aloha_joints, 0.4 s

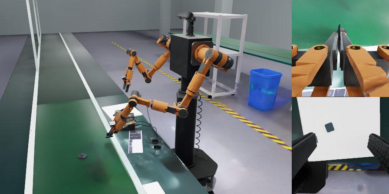R joints 122 -66 -83 -116 30 134 9, 378 -399 186, 25 2 -97, -1 -100 -2, 72. L joints -115 -96 110 -81 -24 75 -26, 632 143 90, 33 -49 -80, -2 -85 52, 3. Camera 938 1681 912, -32 -88 -34, -94 34 0
[-2.005, -1.680, 1.924, -1.407, -0.412, 1.312, -0.459, 0.03, 2.136, -1.158, -1.457, -2.028, 0.524, 2.337, 0.149, 1.00]

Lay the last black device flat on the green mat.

[-1.883, -1.599, 2.001, -1.683, -0.545, 1.520, -0.307, 0.00, 2.131, -1.160, -1.456, -2.032, 0.525, 2.338, 0.150, 1.00]
